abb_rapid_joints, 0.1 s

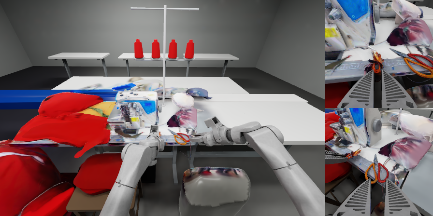R joints -45 -31 -4 -114 7 -61 39, 605 -178 82, 60 44 -67, 59 -81 0, 38. L joints 49 -6 19 -110 -11 61 23, 622 41 41, 76 -8 -64, -10 -99 0, 19. Base. Camera 48 24 651, 84 -2 -54, -1 -100 1
T_ROB_R: MoveAbsJ [-44.9,-30.8,-4.0,-114.0,6.8,-60.9,39.2], vmax, fine, tool0;
T_ROB_R: g_MoveTo 37.9;
T_ROB_L: MoveAbsJ [48.6,-5.6,19.5,-110.0,-10.8,61.3,23.1], vmax, fine, tool0;
T_ROB_L: g_MoveTo 18.9;
Set_base [0.0,0.0,0.0];

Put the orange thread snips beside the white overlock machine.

T_ROB_R: g_MoveTo 39.2;
T_ROB_L: MoveAbsJ [44.2,-3.2,20.6,-105.4,-11.8,61.3,18.6], vmax, fine, tool0;
T_ROB_L: g_MoveTo 6.1;
